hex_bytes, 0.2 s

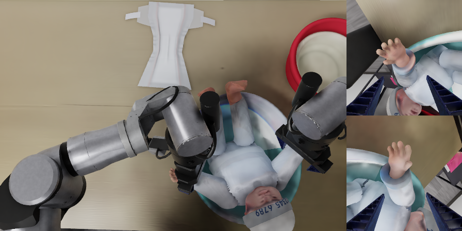R 332 782 -2, 20 94 -28, 64 -34 -69, 81. L 59 761 -47, 11 91 -39, 39 32 86, 82. Camera 970, -1 99 14, 100 1 0

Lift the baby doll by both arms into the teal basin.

8968E66788BA8267F934A9206F762A6F57B787E34B
